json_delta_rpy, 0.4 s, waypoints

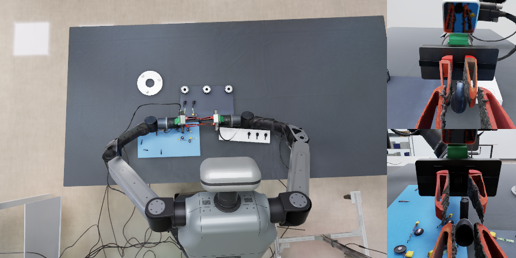R 390 61 93, 0 100 0, 100 0 1, 13. L 389 85 106, 0 -100 0, -100 0 0, 24. Camera 170 116 1482, 13 -1 -99, -4 -100 0

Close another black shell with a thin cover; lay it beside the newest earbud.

{"right": {"position": {"x": 11.8, "y": -13.1, "z": -5.4}, "rotation": {"roll": -4.2, "pitch": -6.2, "yaw": 0.4}, "grip": 0.00}, "left": {"position": {"x": -3.4, "y": 23.2, "z": -5.1}, "rotation": {"roll": 3.0, "pitch": -0.6, "yaw": 0.1}, "grip": 0.29}}
